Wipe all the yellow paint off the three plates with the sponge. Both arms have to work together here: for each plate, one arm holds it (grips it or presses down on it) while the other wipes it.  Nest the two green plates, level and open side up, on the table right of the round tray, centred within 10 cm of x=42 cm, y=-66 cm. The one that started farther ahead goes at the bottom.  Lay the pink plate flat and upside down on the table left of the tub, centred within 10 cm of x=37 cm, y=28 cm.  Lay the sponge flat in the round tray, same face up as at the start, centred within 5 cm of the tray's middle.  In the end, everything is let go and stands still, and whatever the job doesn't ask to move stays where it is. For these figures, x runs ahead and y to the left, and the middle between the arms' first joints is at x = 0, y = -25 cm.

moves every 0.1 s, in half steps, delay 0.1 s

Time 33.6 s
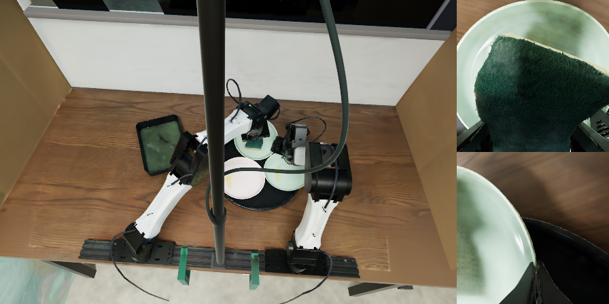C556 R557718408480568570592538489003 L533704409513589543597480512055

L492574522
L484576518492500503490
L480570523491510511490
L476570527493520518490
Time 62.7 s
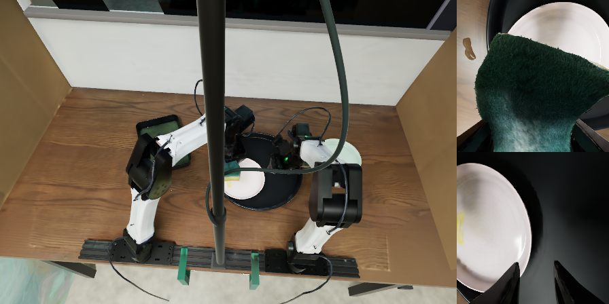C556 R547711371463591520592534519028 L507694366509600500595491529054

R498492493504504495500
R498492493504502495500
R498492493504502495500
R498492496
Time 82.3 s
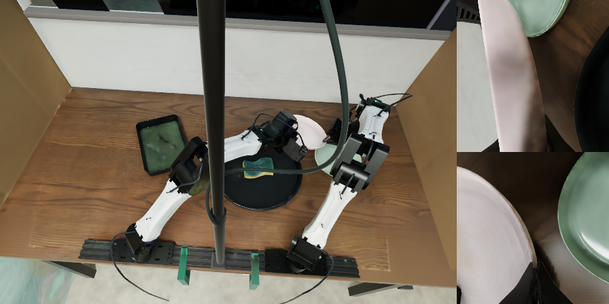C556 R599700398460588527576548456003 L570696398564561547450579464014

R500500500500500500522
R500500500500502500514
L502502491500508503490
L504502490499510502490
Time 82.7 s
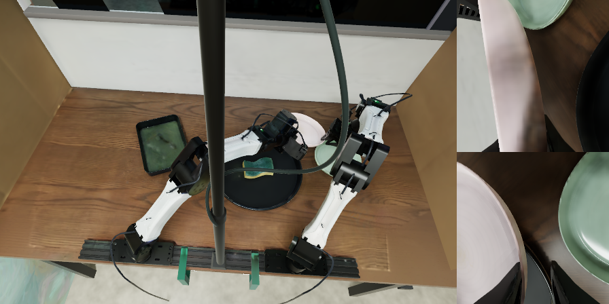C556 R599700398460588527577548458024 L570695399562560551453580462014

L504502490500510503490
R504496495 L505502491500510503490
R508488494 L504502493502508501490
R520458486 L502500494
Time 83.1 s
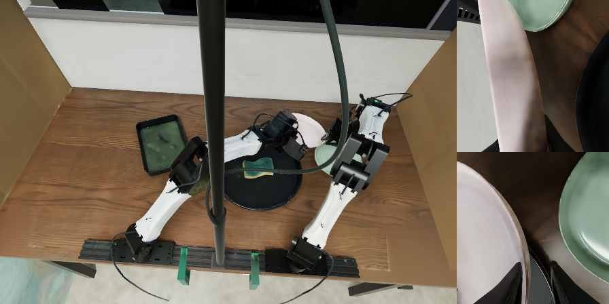C556 R599700398460588527577548457024 L570695399563560549452580463014

R534428482 L501502496
R557416481514500491500 L497500497498500499490
R566430476519500487500 L493500499
R560444465520498489500 L456490499491486486490
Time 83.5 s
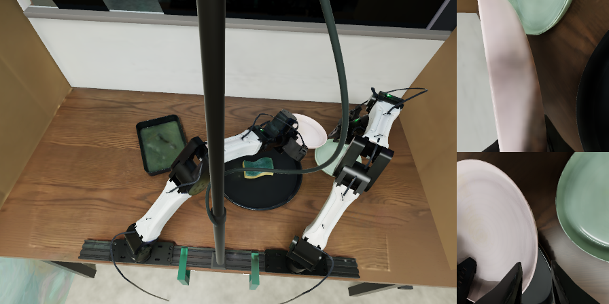C556 R603689394461588527576548456024 L570695398564560548451580464014

R557442465522496487500 L422480498483472474490
R538452475520494489500 L375464497470456458490
R523470483514494493500 L355440499465444446490
R507490492507494498540 L344434497459438438490
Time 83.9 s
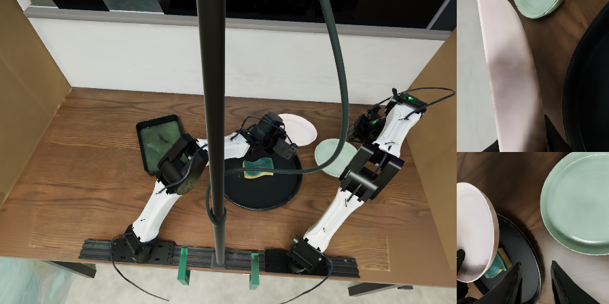C556 R612681388466587536579547460024 L557694399564555553467582454014

R503502497502496501540 L344442494456436435490
R503506497499498502540 L343456491453436435490
R503506497500498500532 L343464491452436434490
R504504498502498501520 L342464492453436432490
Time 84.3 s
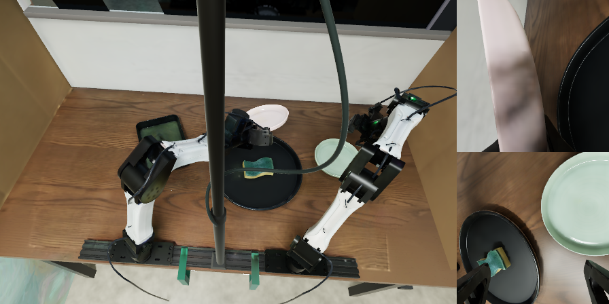C556 R612680388467587537580547462083 L531682399561546564510576436014

R503506497499500502505 L344462494456436432490
R504504498 L344460494456436432490
R503504500 L345464492456436432490
R503504500 L345468489454436431490
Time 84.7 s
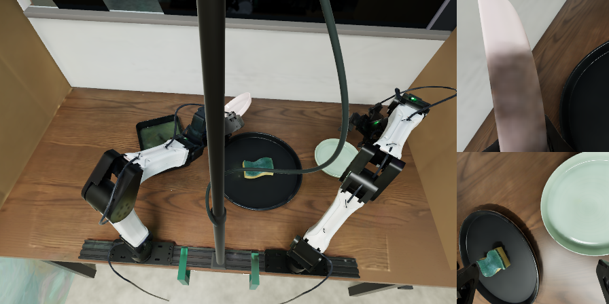C556 R612680388466586538580547463095 L505674400552541575554553434014

R502504501 L348472489455438429490
R502504501 L350480489460440428490
L352486487464442426490
L353508486470448421490
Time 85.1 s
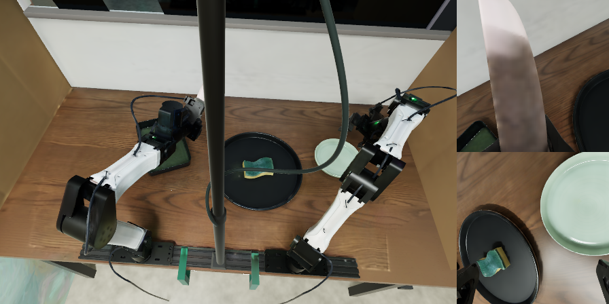C556 R612680388466586538580547462095 L477665400538541583586518452014

L353526486479454418490
L356540486484458415490
L363546484487462412490
L368546484488464410490
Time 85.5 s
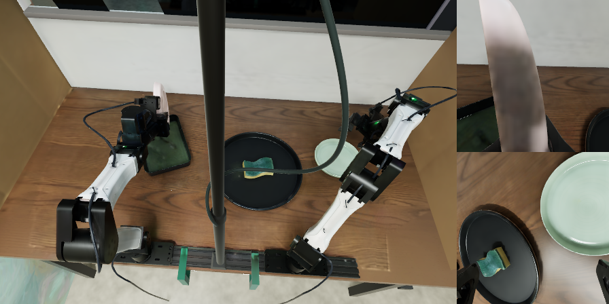C556 R612680388466586538580547462095 L448665401526532591596480480014

L370546482489466409490
L370546485488466407490
L367558488486466406490
L368562491488466404490
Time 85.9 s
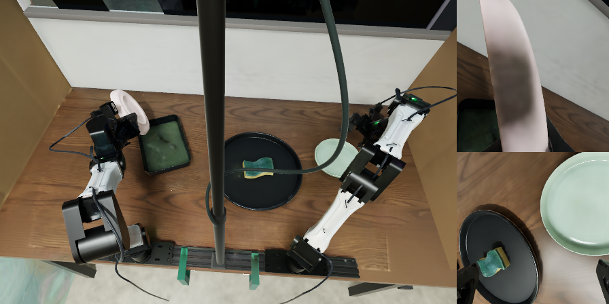C556 R612680388466586538580547462095 L421666400514521597582442501014

L366560489489464403490
L365558491492464403490
L361546495495462405490
L361532501499462409490
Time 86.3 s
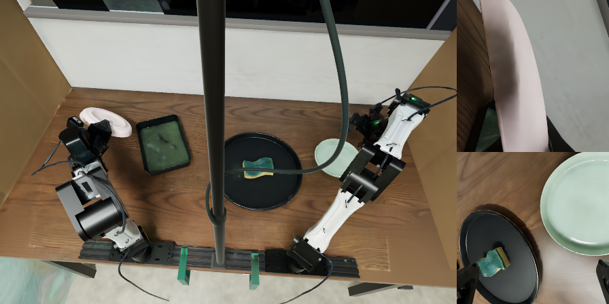C556 R612680388466586537580547462095 L395675398500521598546413519014

L363524502503462415490
L400544503503470433490
L434568503502478449490
L473594503500490466490
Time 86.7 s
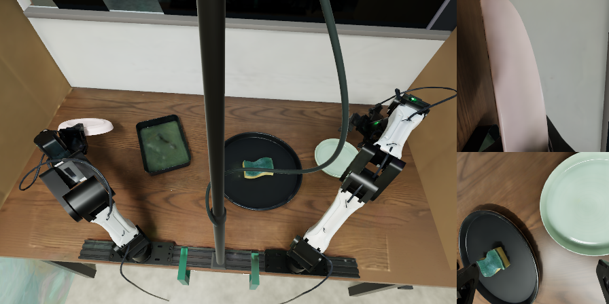C556 R612680388466586537580547462095 L374680398488522597508403523014

L490608502498494477490
L503610497496498483490
L509612489492498482490
L511590488492498485490
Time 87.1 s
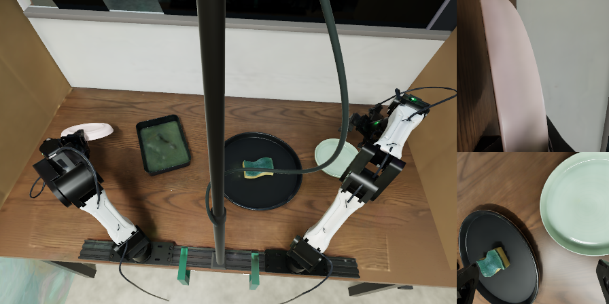C556 R612680388466586537580547462095 L370691399487520597501402520014

L511568488492498488490
L509548489494498489490
L509540489494498489490
L509536489494498489490
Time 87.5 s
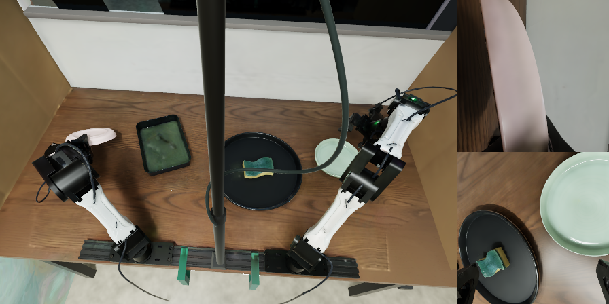C556 R612680388466586537580547462095 L370697399487521597500402521014

L509536489494498489490
L509536489494498489490
L509536489494498489490
L508530491494498492490
L504516495
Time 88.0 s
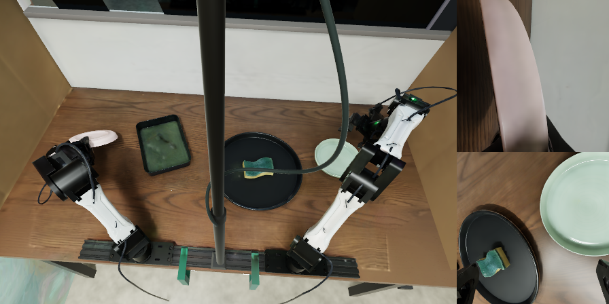C556 R612680388466586537580547462095 L371700398488523596496403523014

L501506498
hold
hold
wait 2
L498502499500500500540
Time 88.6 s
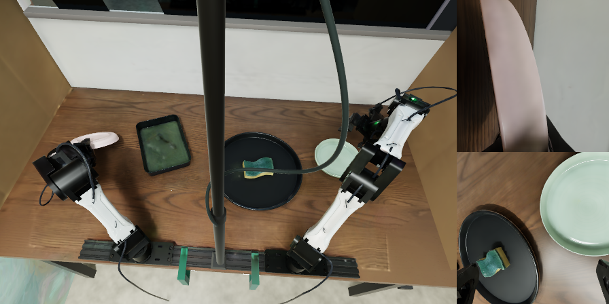C556 R612680388466586537580547462095 L372701398488524596495403524014

L501502496500500500540
L501502493497500500531
L501502490497500500506
L501510487493500499500
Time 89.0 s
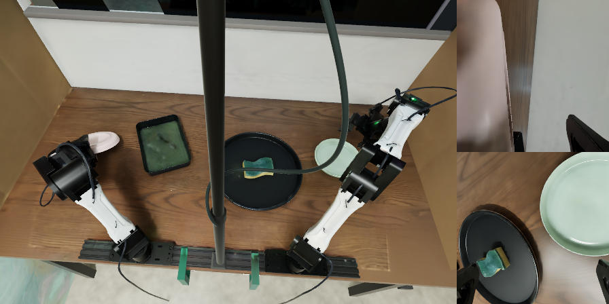C556 R612680388466586537580547462095 L372702397488525596494403525055

L499516483490500502500
L500524482486500504500
L499526480485502505500
L499530480482502505500
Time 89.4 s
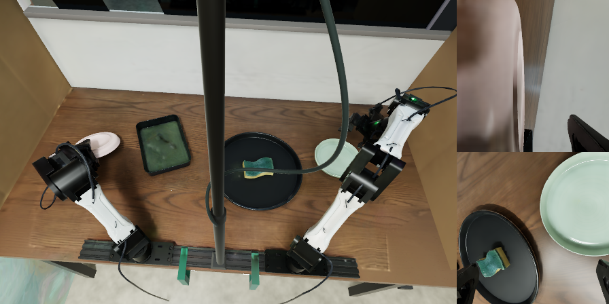C556 R612680388466586537580547462095 L373708395489533594490406532057

L496528483481502507500
L496524483479502509500
L493518483481502510500
L490502475484502512500
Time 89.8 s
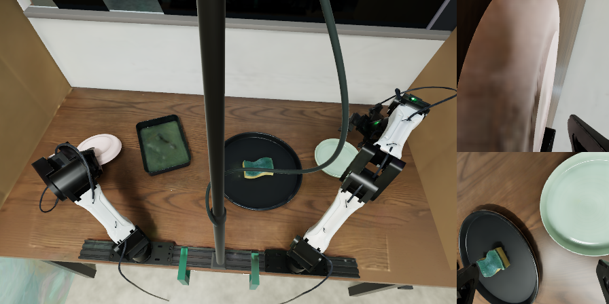C556 R612680388466586537580547462095 L375717391491547588486412545057

L488488465488502514500
L488476455490502515500
L495478448488504514500
L499478449489504512500
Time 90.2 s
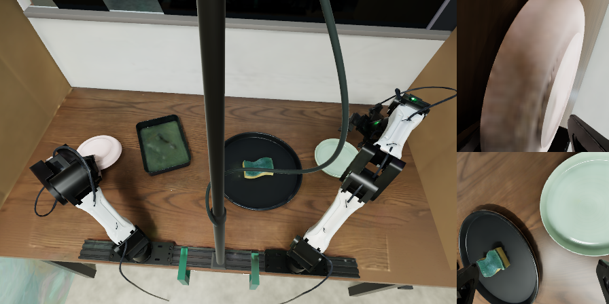C556 R612680388466586537580547462095 L375720384491556582485418555057

L499478449489506512500
L499476462492506512500
L497474476497506513500
L499458480502506513500
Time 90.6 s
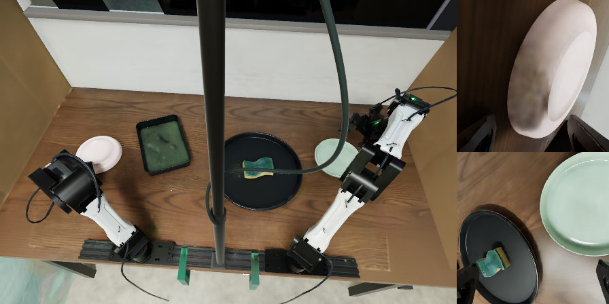C556 R612680388466586537580547462095 L375720375491562578485422561057

L501444474502504510500
L501418472505504510538
L501400474506506511538
L499382480508508512518
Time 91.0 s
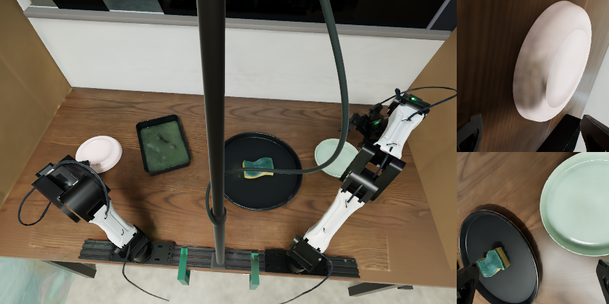C556 R612680388466586537580547462095 L377714370491565575483425564085

L491364489511508515500
L484364500514508517500
L486378501514508517500
L489416504511508515500
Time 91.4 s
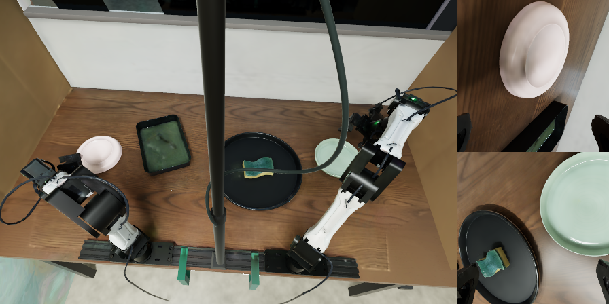C556 R612680388466586537580547462095 L377700365492565575483425564094

L492442506509506514500
L493456508509506511500
L493460508509506511500
L493460508509506511500
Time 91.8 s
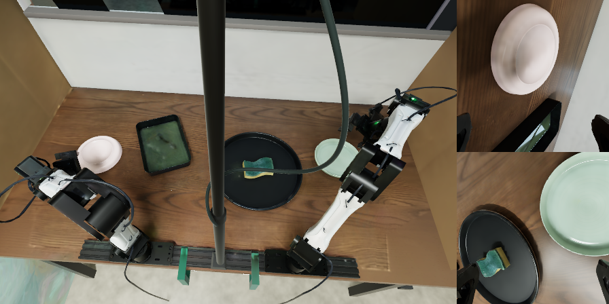C556 R612680388466586537580547462095 L377696365492565576485424563094

L493460508509506511500
L495466506508504509500
L496478505505502507500
L500490503
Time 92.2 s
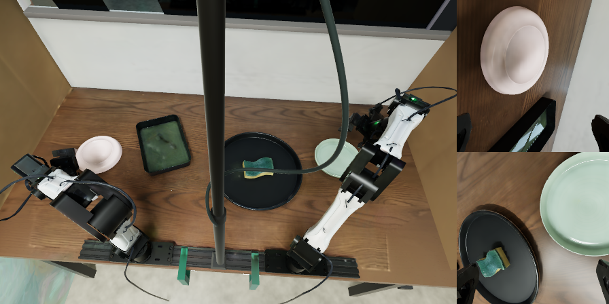C556 R612680388466586537580547462095 L376692366490561578489421561094

hold
hold
hold
hold
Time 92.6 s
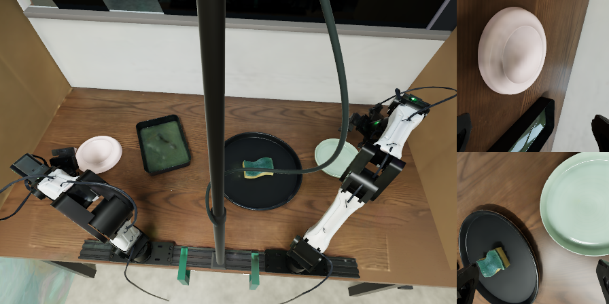C556 R612680388466586537580547462095 L376691366490561579490421560094

hold
hold
hold
hold
